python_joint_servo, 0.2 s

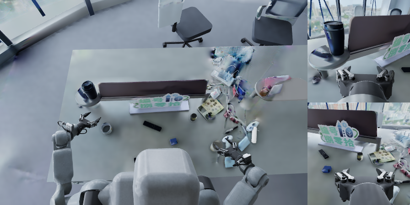R joints 83 -74 -85 115 4 -29 -78, 290 -462 217, 75 29 -59, 36 -93 0, 89. L joints 69 -48 -48 -94 -21 29 48, 511 376 196, 73 -46 -50, -50 -87 7, 89. Camera 17 -2 1394, 44 -3 -90, -4 -100 1
right.servo_j([1.443, -1.291, -1.483, 2.008, 0.069, -0.503, -1.370])
right.gripper.move(0.089)
left.servo_j([1.205, -0.830, -0.842, -1.632, -0.362, 0.514, 0.842])
left.gripper.move(0.089)

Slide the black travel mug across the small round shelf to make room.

left.servo_j([0.993, -0.734, -0.729, -1.437, -0.339, 0.496, 0.908])
